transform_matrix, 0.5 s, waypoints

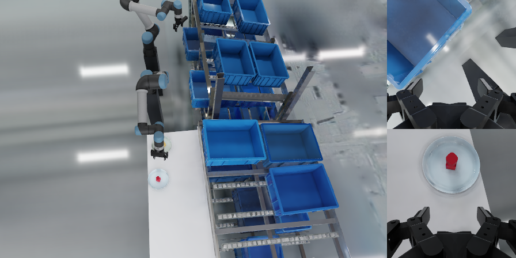R 108 -1077 178, -8 -23 -97, -98 21 3, 73. L 333 261 302, 0 0 -100, -66 -75 -1, 85. Camera 318 -1898 2244, 4 46 -89, 100 -7 0
right matrix: -0.197 -0.977 -0.083 0.108 -0.949 0.212 -0.235 -1.077 0.247 0.032 -0.969 0.178; gripper: 0.073
left matrix: 0.750 -0.661 0.004 0.333 -0.661 -0.750 0.005 0.261 -0.001 -0.006 -1.000 0.302; gripper: 0.085

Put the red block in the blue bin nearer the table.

right matrix: -0.309 -0.946 -0.094 0.077 -0.912 0.323 -0.253 -1.182 0.270 0.008 -0.963 0.114; gripper: 0.074
left matrix: 0.750 -0.661 0.003 0.333 -0.661 -0.750 0.005 0.261 -0.001 -0.006 -1.000 0.302
